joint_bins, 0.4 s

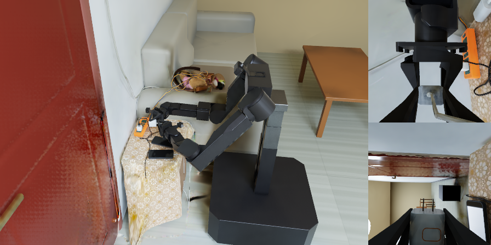R joints -31 -2 -2 -61 -82 -1 66, 575 -40 153, 42 91 -8, 1 -9 -100, 42. L joints 47 -22 -86 75 -33 24 -11, 525 -37 155, 70 -71 4, -2 -7 -100, 33. Camera 162 1500 1239, 11 -82 -56, -99 -14 0

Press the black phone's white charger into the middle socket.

128 128 128 128 128 128 128 70 128 128 128 128 128 127 128 0
